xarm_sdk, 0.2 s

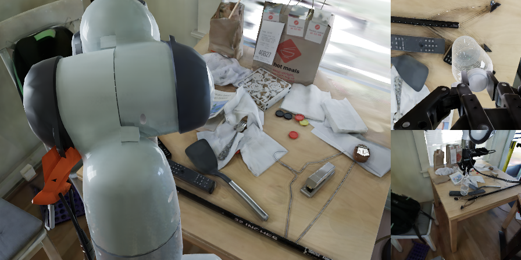R 155 550 248, 1 1 -100, -69 73 0, 28. Camera -25 -204 1036, 27 61 -75, 92 -40 1
arm.set_servo_cartesian([154.5, 550.0, 248.5, 180.0, 0.6, -136.7])
arm.set_gripper_position(270)

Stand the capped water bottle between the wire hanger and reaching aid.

arm.set_servo_cartesian([216.2, 483.7, 262.0, 180.3, 0.0, -135.6])
arm.set_gripper_position(3)
